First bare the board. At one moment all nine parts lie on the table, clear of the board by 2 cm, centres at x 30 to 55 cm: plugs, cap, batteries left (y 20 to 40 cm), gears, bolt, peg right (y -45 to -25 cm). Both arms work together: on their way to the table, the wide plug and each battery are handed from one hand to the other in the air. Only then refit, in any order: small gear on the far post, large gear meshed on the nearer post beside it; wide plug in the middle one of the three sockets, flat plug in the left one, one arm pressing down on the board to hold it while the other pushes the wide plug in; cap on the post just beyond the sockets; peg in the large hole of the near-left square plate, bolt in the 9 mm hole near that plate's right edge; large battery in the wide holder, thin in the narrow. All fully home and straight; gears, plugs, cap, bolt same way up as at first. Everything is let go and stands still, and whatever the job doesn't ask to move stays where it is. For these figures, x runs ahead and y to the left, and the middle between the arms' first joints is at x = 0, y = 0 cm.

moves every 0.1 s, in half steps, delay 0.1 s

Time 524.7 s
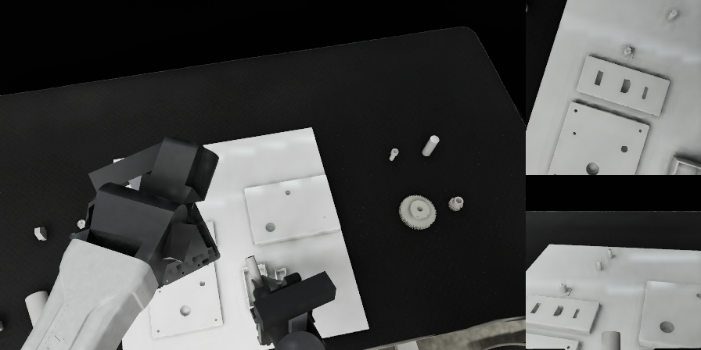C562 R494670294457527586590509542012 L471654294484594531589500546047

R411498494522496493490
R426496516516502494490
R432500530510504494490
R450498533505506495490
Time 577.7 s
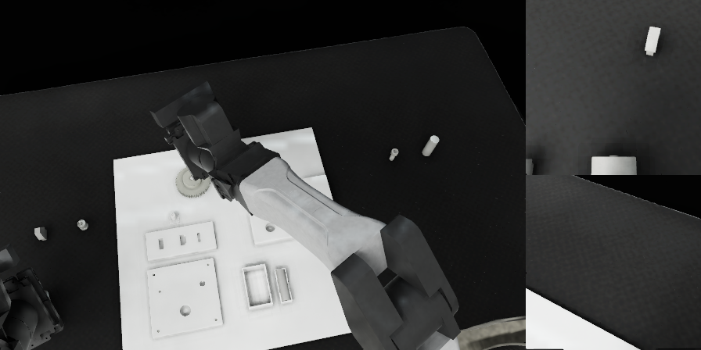C562 R468679354451561562579500562012 L411685284470578555588500547029

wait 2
R500506498
R500508498
R500512498498500500490
R499512498
R498514500496498499490
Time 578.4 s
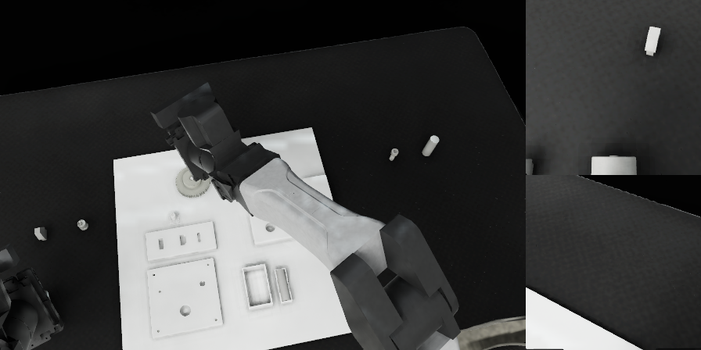C562 R468680354451561562579500562012 L411685284470578555588500547029

R500516500
R498516500
R499514498496500499490
R499514498
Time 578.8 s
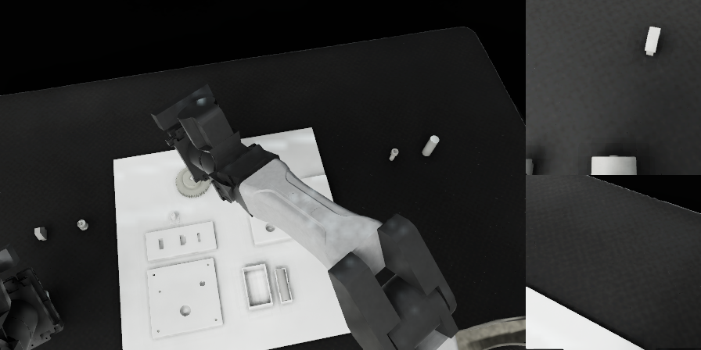C562 R468681354451562562579499562012 L411685284470578555588500547029

R499516498494500499490
R499514498
R499514498
R499510498
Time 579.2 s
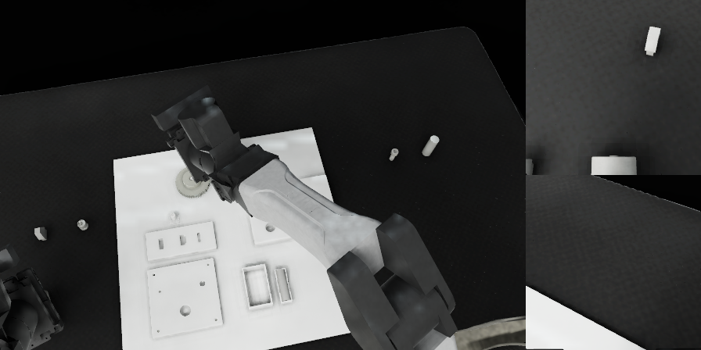C562 R468682354452562562579499562012 L411685285470578555588500547029

R499510498
R499510498
R499510498
R499508498
R499504498
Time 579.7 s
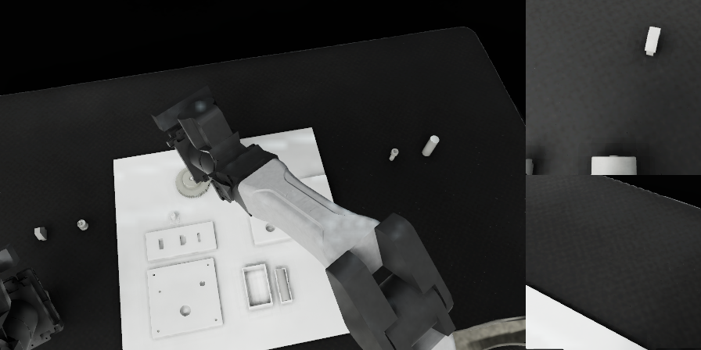C562 R468683354452563562579499562012 L411685285470578555588500547029

hold
hold
hold
R499500498500500500519 L500488502504500501490
R498500500500498500519 L499476506507500504490
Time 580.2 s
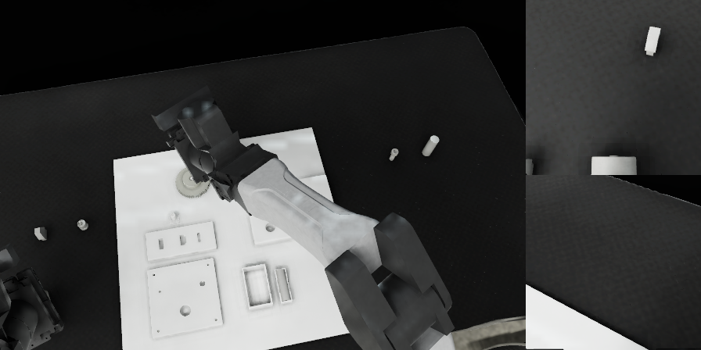C562 R468683354452563561579500562013 L411685285470578555588500547029

R499502498500498500517 L496448509517500506490
R490496499 L495420513525500508490
R489478501505498503500 L500402516530502510490
R490458506509500504500 L506404516529502509490
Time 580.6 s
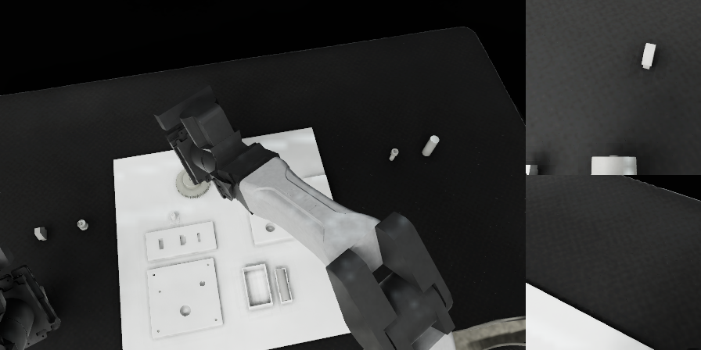C562 R470684354453564561579500561031 L411680286469574559588499547029

R490422508514500510500 L526426513521502507490
R487384509521500514500 L545442511515504504490
R491360510523500516500 L561456512512504501490
R497338514526502519500 L568466509508502500490
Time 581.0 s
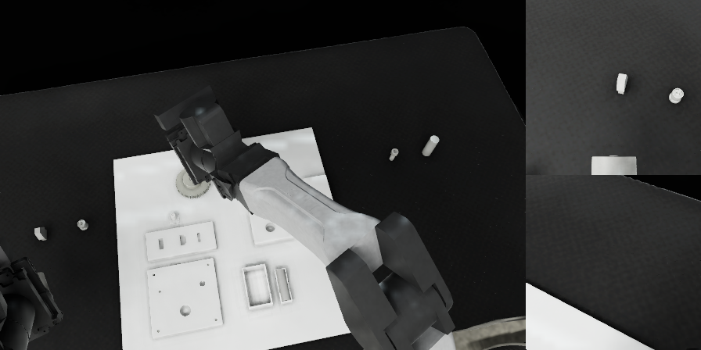C562 R469683354452564560579500562031 L416671288470568567590498543029

R521340516527508517500 L589472508505504497490
R547358516521514514500 L603474510503504497490
R583394515516520510500 L613468517505504495490
R610420516511526507500 L614464521507502496490
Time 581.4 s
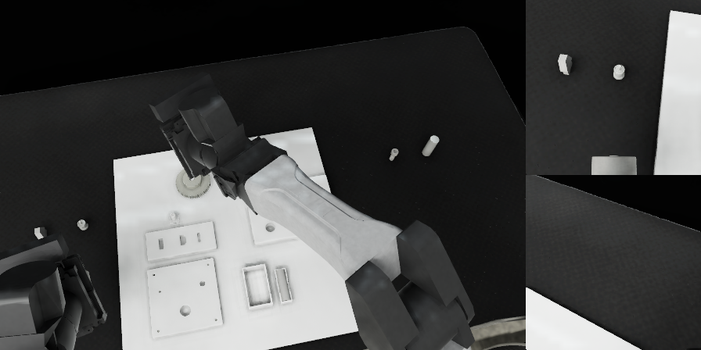C562 R469672352449559562578502562031 L434671289477571566594498535029

R648436517507534504500 L615470519506500493490
R668436521507540504500 L613482517504500493490
R675430518508542502500 L614488515502500492490
R673426518510540502500 L616486515500500494490
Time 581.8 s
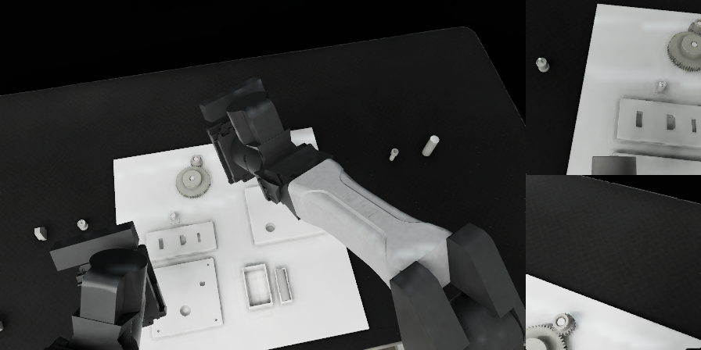C562 R490675349458565564585504552031 L456669291484572568596496526029

R672430515510540501500 L617484518502500492490
R675438510508540500500 L619482520502500492490
R676446508505540497500 L611484516502500492490
R677452504505540495500 L605484517502500492490
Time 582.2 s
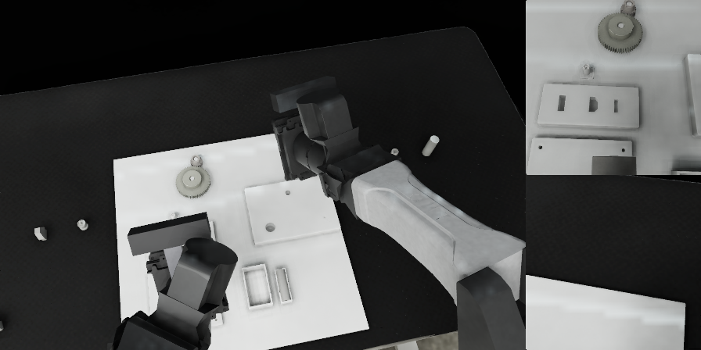C562 R515674349471569566593506536031 L477668293490575566598495520029

R675452504505538495500 L585486514502498492490
R674454499505538495500 L569486514502498492490
R674454499506536493500 L549498509501498496490
R672454497506536491500 L538510506498498500490
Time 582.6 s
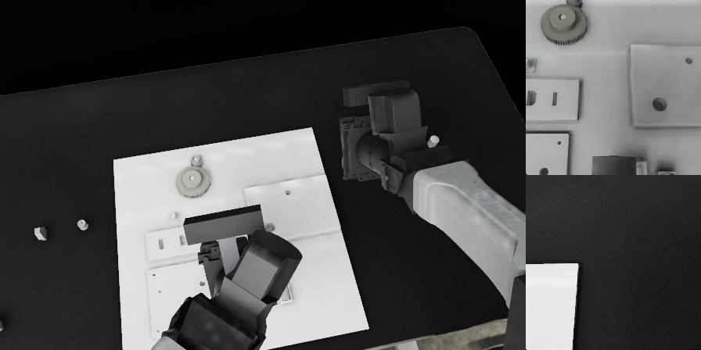C562 R542676347485574565599505516031 L492668295495576565598493516029

R662454496506532491500 L523526500495496505490
R651456498507528489500 L511536497492496506490
R624454501509520490500 L503530497495494505490
R602454504509516490500 L500518498497496503490
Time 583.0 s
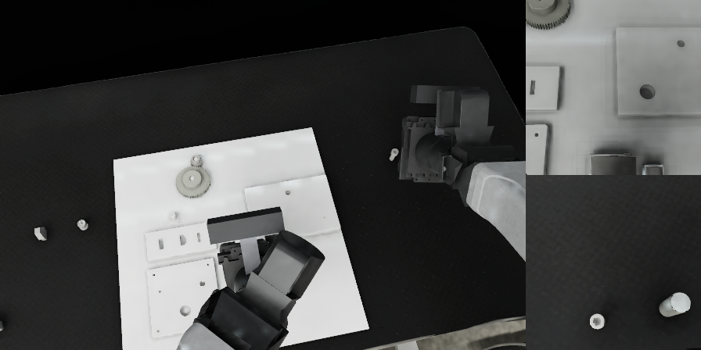C562 R566677345498579562600504498031 L496674294493579561599496516029

R571462520513510491500 L502508500500496502490
R554470539515506489500 L500506500
R539474547515504489500 L502504500500496502490
R535478550515504491500 L500504500
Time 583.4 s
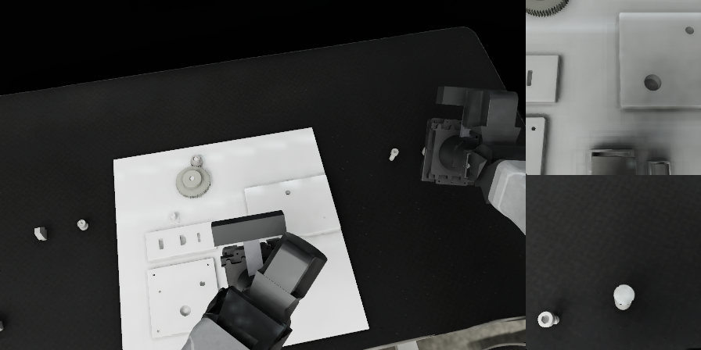C562 R574679344501580560600503493031 L496677294492580559599498517029

R533466541517504492500
R532456537519504490500 L500496502
R533448533519504490500 L499494504
R533450531517504490500 L499494504
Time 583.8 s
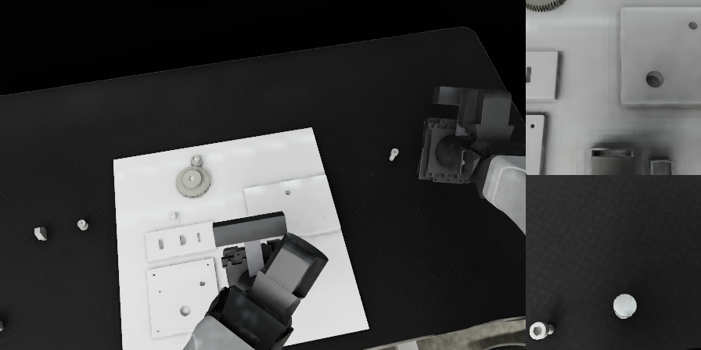C562 R574682346501581559600504493031 L496678293491581558599498517029

R532450529517504490500 L500494502
R532450529517504490500 L500494502
R529458524515504491500 L501494502
R521464516510504494500 L501494502
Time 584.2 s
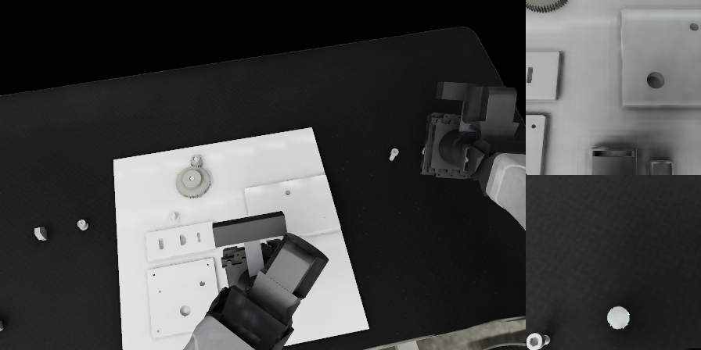C562 R576680349502578562600503493031 L496678293491581558598499518029

R513472507507502496500 L501494502
R507478504505502495500 L500494502
R504482501 L501496502
R502486500
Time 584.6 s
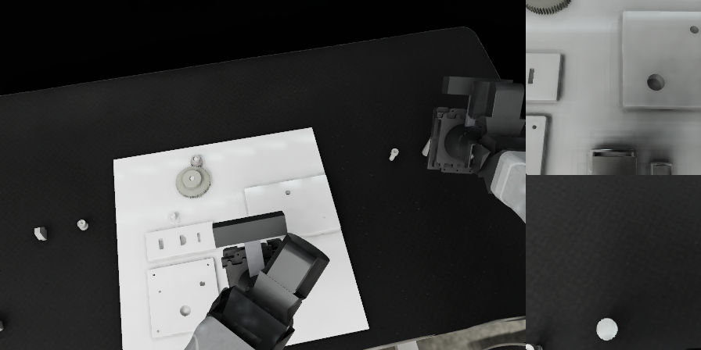C562 R577678350504577564600501493031 L496678294490580559598499518029

R500492500
hold
hold
hold
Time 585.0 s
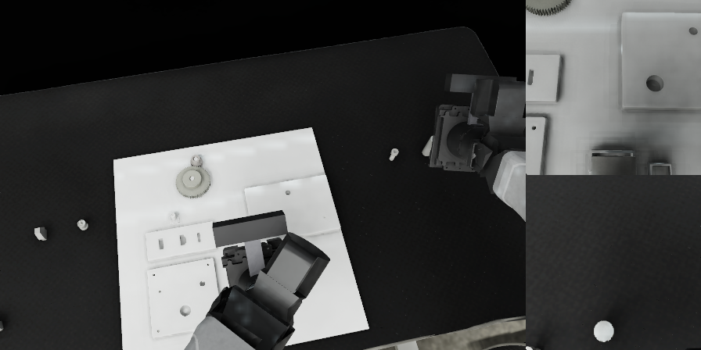C562 R578676350505576565600500492031 L496678294490580559598498518029

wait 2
R497502514 L498502500
R495502528 L499504498500500502490
R496504547 L499508498
R496524555 L499512498497500503490
R492558539489498503500 L499514498
R490576524485498502500 L497516497
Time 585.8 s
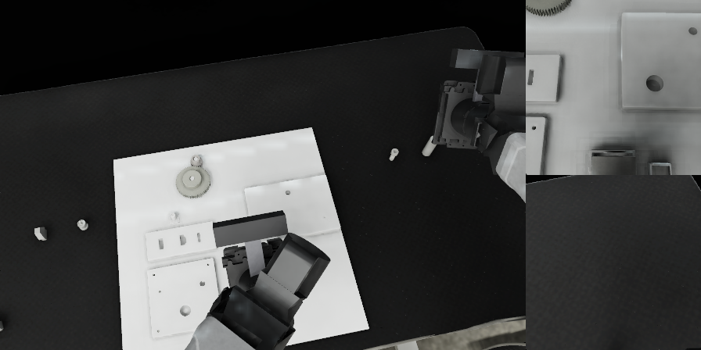C562 R579670359506571570600500492031 L496678294490580559598499518029

R488578505485498502500 L497518497495500503490
R488572499489498503500 L497520495495500505490
R488562497491498502500 L497522495495500505490
R488564491489498501500 L497522497495500505490
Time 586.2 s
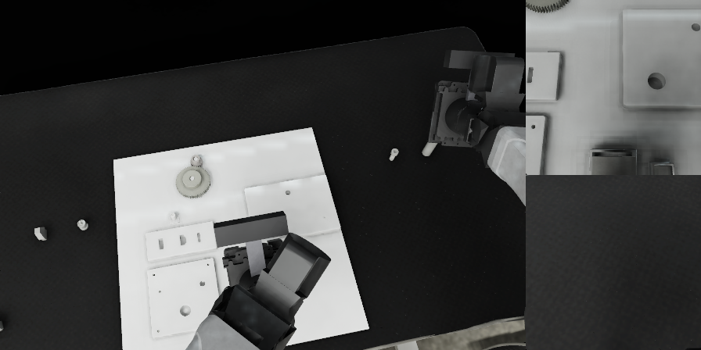C562 R579674362506572569600500492031 L496679294489581558598500518029

R486572482485498502500 L497520497
R487578480485498502500 L497520495
R487580478483498504500 L497516495
R486580474481498503500 L497516495
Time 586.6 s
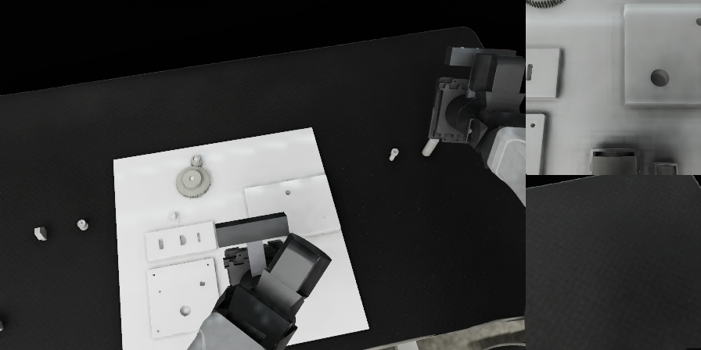C562 R579673364506570571600500492031 L496680294489581557598501518029

R486576474481498503500 L497516495
R486574474481498503500 L497516495
R486574474481498503500 L497514495
R486574476483498504500 L497512495
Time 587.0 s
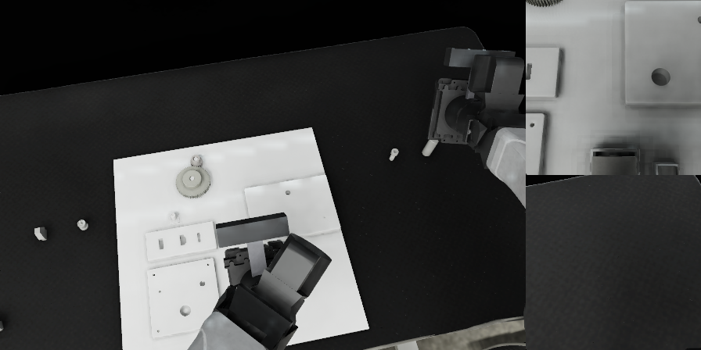C562 R579674364506570571600500492031 L496681294488581557598501519029

R488566476485498502500 L497508495
R491540485489500501500 L497508495
R496508499 L497506495
R499492506 L497506495
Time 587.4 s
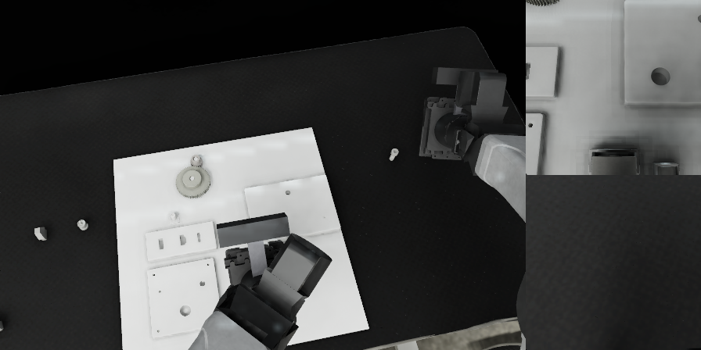C562 R578684360505576564600500493031 L496681294488581557598501518029

R501490504 L497506495
R501490504 L497506495
R501490504 L497504495
R501490504 L497504497
R501490504 L499502498
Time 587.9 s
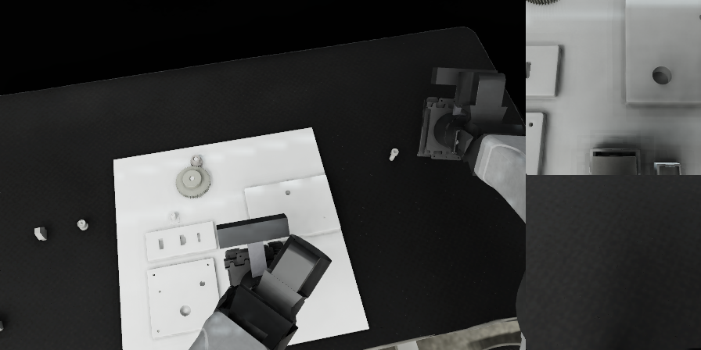C562 R577684360505576564600500492031 L496682293488581557598502519029

R501490504 L499502496
R500490506 L499502498
R502490507 L499502498
R500490506 L499502498
R501492504
R501496502
hold
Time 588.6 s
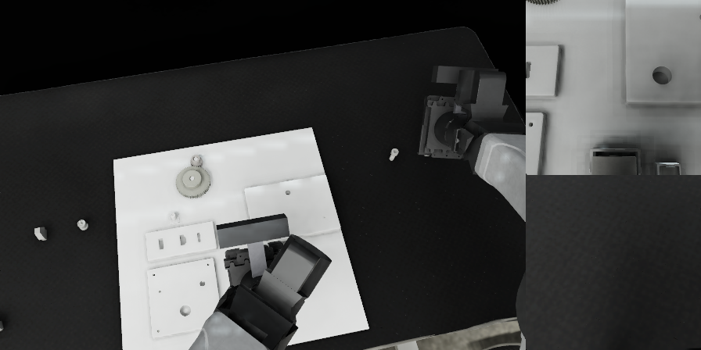C562 R577683360505576565600500492031 L496682293488581557598502519029

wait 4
R500498500502500500469 L500502498498500500514
R500500500500500500469 L500502498498500500514
R500500500500500500484 L500502498498500500514
R500500500500500500487 L503498505
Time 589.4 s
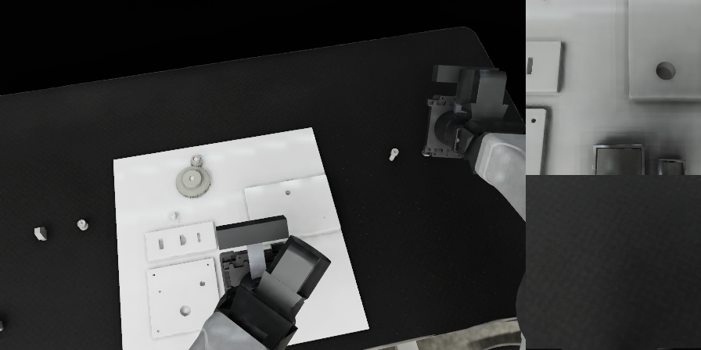C562 R577683360505576565600500492013 L495682293487582556598503519044

R500500500500500500487 L503498505
R500500500500500500487 L503498503
L503498503
L503498503
L503498503
L501498504
L504480507507500498500
L506462510512500495500
L507428512519500488500
L511394515527500482500
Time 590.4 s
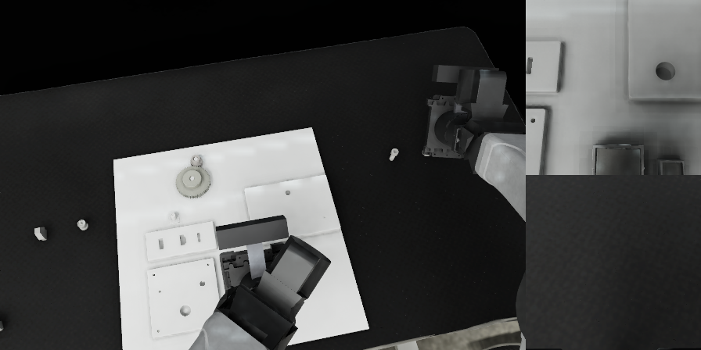C562 R577683360505576565600500492013 L496682293488582556598502519043

L497378518530500481500
L485382519527500482500
L458422518517500490500
L433456518509498496500
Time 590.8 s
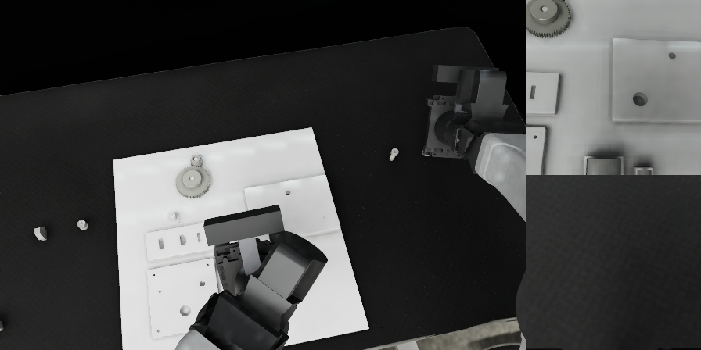C562 R577683360505576565600500492013 L497668295496576565598491518043

L396480521503498503500
L372488523501502504500
L353486526500504506500
L348484527500506506500
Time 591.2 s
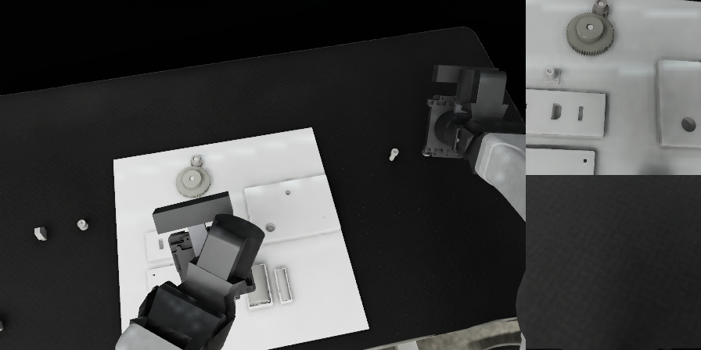C562 R577683360505576565600500492013 L480669299493577563597491522043

L348486527500508508500
L351488526500512508500
L351490526499512510500
L353496526498512510500
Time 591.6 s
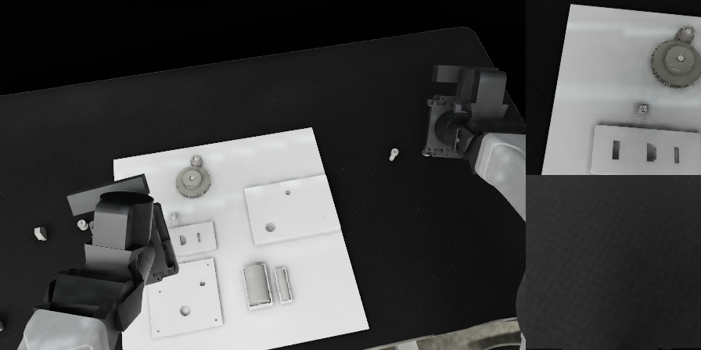C562 R577683360505576565600500492013 L453670304489579560597494525043

L367498528498512510500
L379492535499512510500
L405488542504512509500
L425490543506512510500
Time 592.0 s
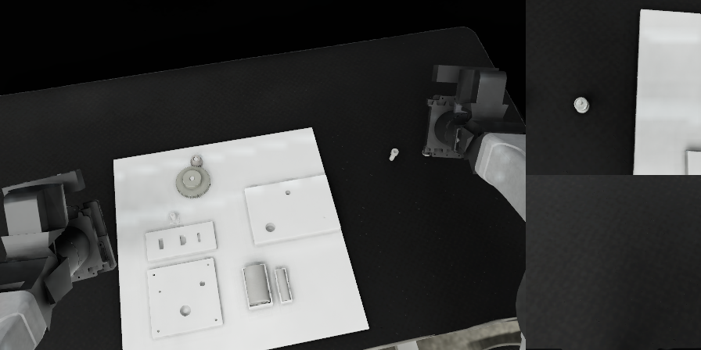C562 R577683360505576565600500492013 L431674306488582555597497524043

L452508543506510508500
L467518547507506506500
L478514544507504506500
L480504536507502504500
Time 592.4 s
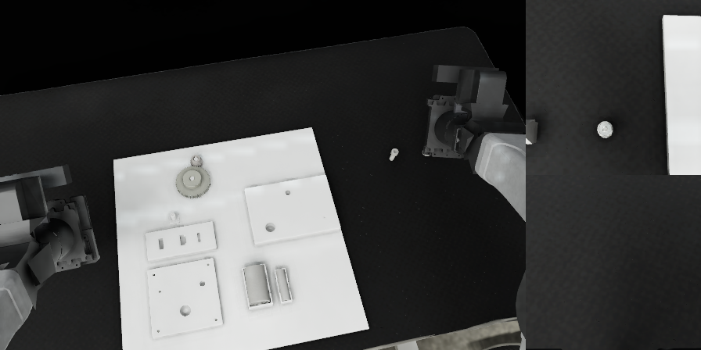C562 R577683360505576565600500492013 L424681310490583555598499520043

L480484530509500504500
L481472526511500505500
L481468524511498507500
L483468525511498507500
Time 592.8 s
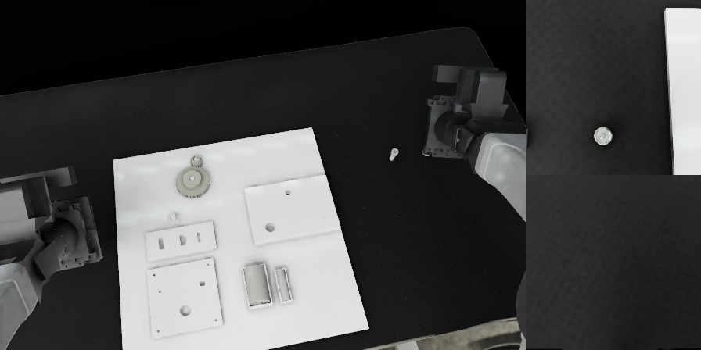C562 R577683360505576565600500492013 L424684312491583554598498519043

L482468522509498506500
L482468522509498506500
L483474516507498506500
L488486507503498503500
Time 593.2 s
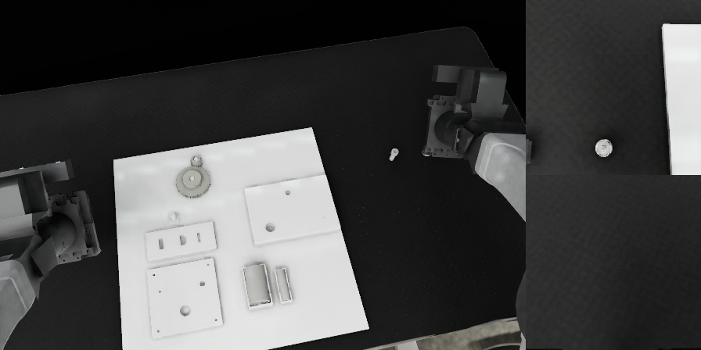C562 R577683360505576565600500492013 L423681314490582557598499519043

L493492502
L496492501
L498494501
L498496500
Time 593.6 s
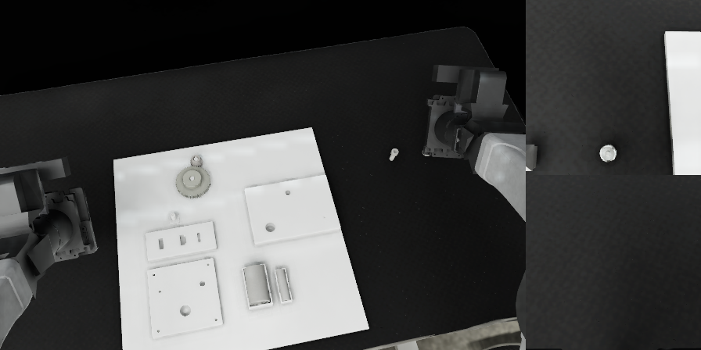C562 R577683360505576565600500492013 L422681315490581557598499519043

L498496500
L498496500
L498496500
hold
L500496500
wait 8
R500484502504500501490 L497498514502500500485
R501468504508500500490 L492500525500500502485
R500432506515500500490 L487504544
R501398511523500498490 L482518553498498501507
R491382504525496498490 L486546540492498498500
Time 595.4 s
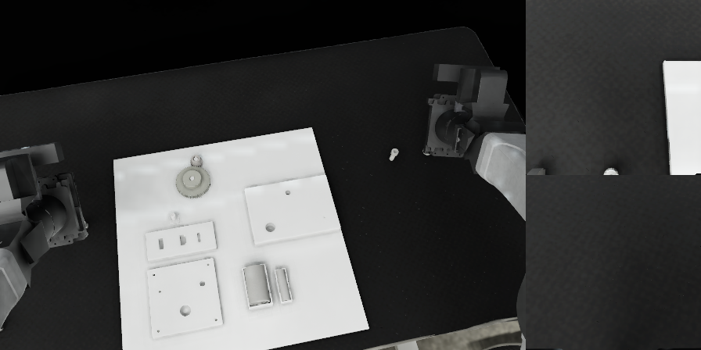C562 R577681361505575566600500492013 L421675321488578561598500519029

R479388495525494498490 L491564520488498497500
R456428476515488500490 L497568505488500497500
R441468458506482500490 L501568496490500498500
R414502432498472500490 L501560496492500498500
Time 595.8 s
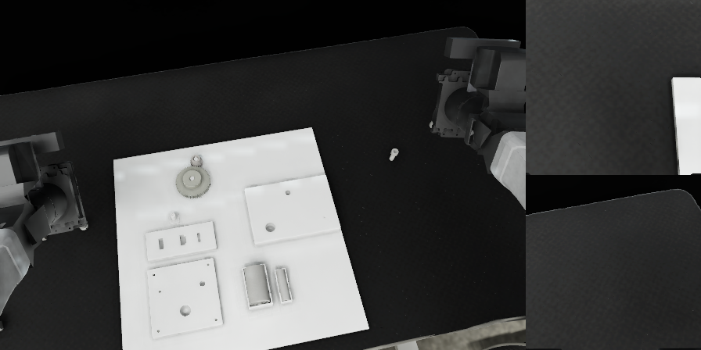C562 R574663362504565576600500495013 L419679326488579560598500520028

R393514417494466499490 L502560490492500498500
R375510408494460499490 L504566483488500497500
R367500406498456500490 L506570477486500497500
R368498404498456500490 L507574473485500496500
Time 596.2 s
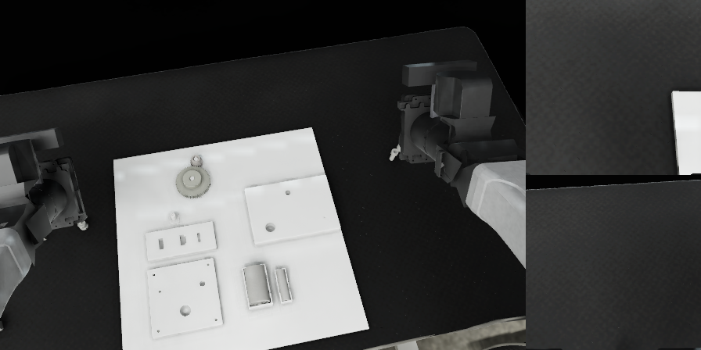C562 R556664350492567574599499511013 L418678328487576564598500520028

R370502403498456500490 L507572473483500496500
R371508401496458499490 L507568473483500496500
R373512399494458499490 L506566475485500496500
R376512398495458497490 L506564475485500496500
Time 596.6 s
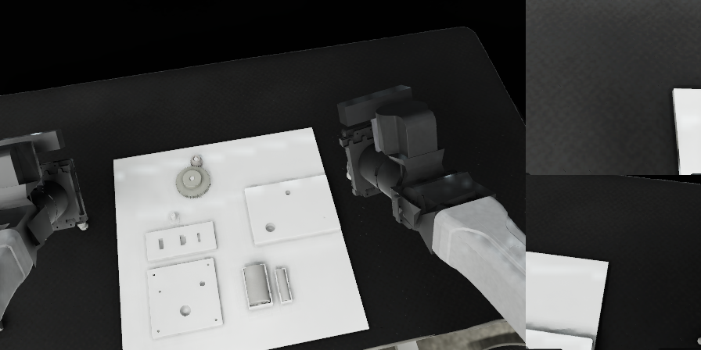C562 R533663336476567570594498534013 L418679328487576563598500520028

R380514397495460497490 L506564475485500496500
R382514395493460496490 L506556477486500497500
R386516396493462496490 L504534485492500498500
R388514399493464496490 L503510497
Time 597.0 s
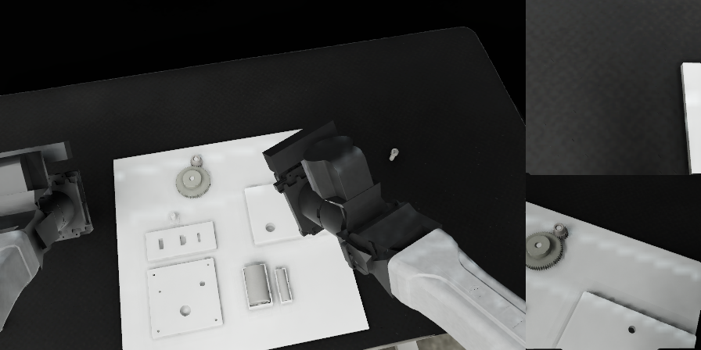C562 R509663321459568561582498557013 L419687324488581558598500520028

R389512403495466497490 L501496504
R388510407495466497490 L501496504
R382506414495468497490 L501496502
R387508426495470497490 L501496502
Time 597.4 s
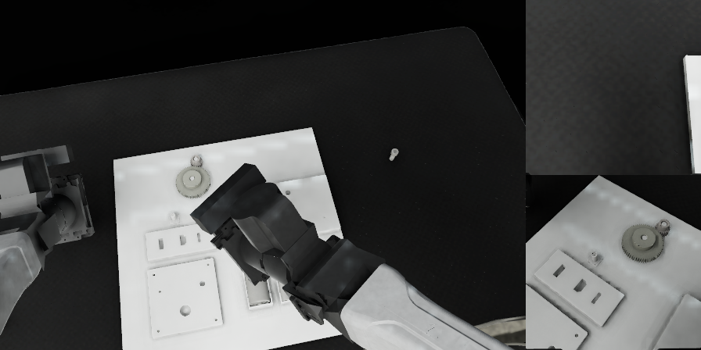C562 R488663303448570548567499575013 L419688324489581558598500520028

R396512430495472497490
R421520447493478496490
R437526455493482494490
R462548470490490489490
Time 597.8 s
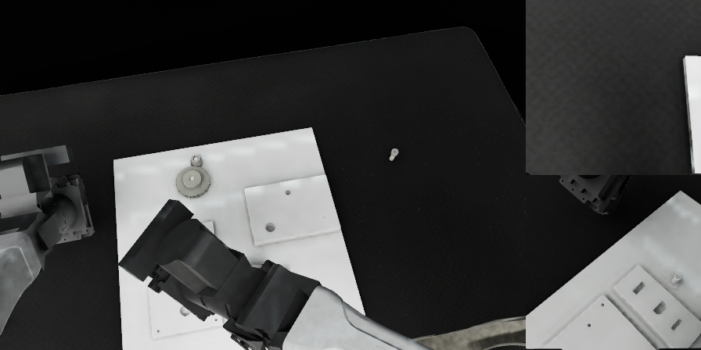C562 R471663292441571538553499585013 L419688324488581558598500520028

R477568476489494487490
R492574483487498484490
R499572487489500485490
R500552492492500490490
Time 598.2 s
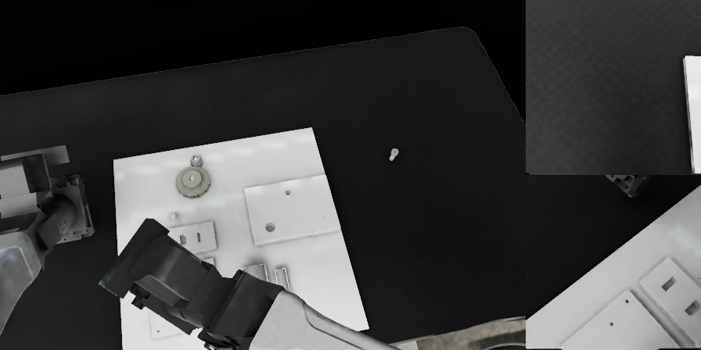C562 R467671288444577532550500587013 L419688324488581558598500520028

R500538494494502492490
R501530496495502495490
R500528498495502495490
R500522498497502495490
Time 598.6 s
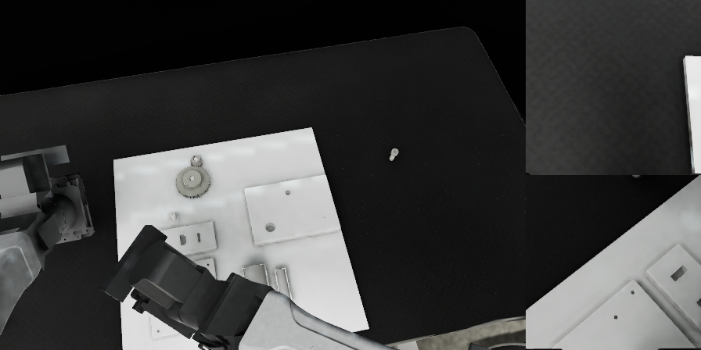C562 R467676287447579530550500587013 L419688324488581558598500520028

R500520498
R500516500
R500516500
R500516500
R500516500
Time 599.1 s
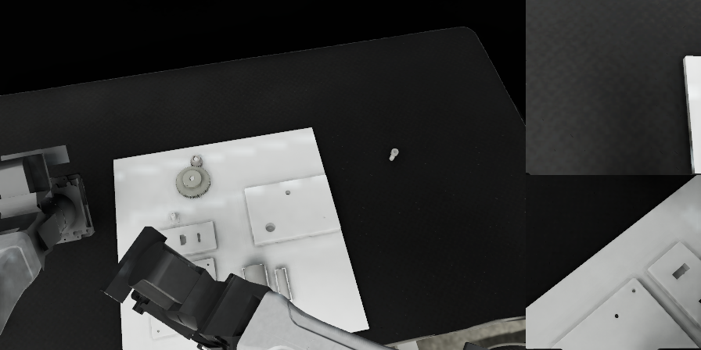C562 R467676287447579530550500587013 L419688324488581558598500520028

R500514500
R500506500
hold
hold
